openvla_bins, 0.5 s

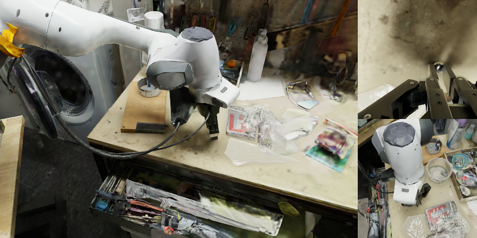R 108 49 829, 20 71 68, -6 -68 73, 14. Camera 617, 1 -73 -68

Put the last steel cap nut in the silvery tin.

116 92 98 127 123 123 0
